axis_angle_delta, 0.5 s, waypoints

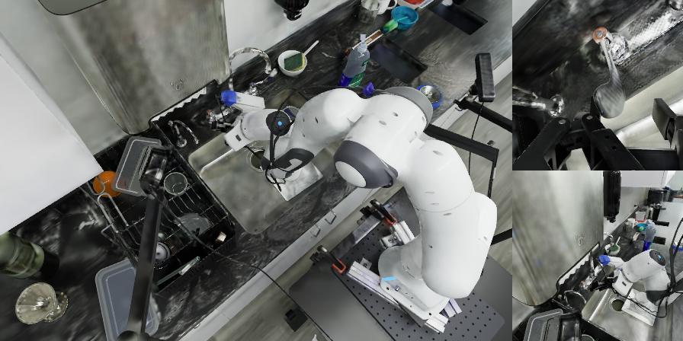R 731 143 217, 69 14 -71, -39 -76 -52, 51. Camera 139 476 1204, 35 -29 -89, -64 -77 0

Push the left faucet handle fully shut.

position: 2.5 2.2 2.1; rotation: 0.77 0.07 -0.63 10.5; gripper: 4.5
